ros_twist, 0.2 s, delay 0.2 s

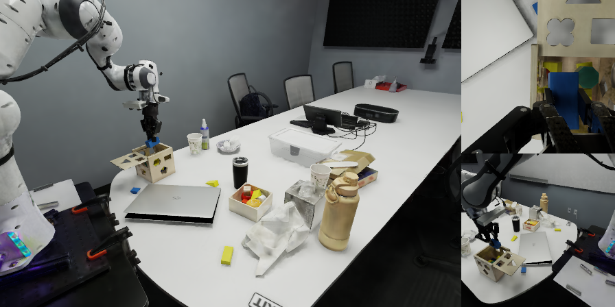R 499 398 203, -18 -16 -97, -23 97 -12, 30. Camera 128 -653 639, 56 70 -44, 77 -63 -1

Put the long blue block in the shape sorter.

twist: {linear: {x: -0.004, y: -0.011, z: -0.117}, angular: {x: 0.00, y: 0.00, z: 0.00}}
gripper: {position: 0.000}
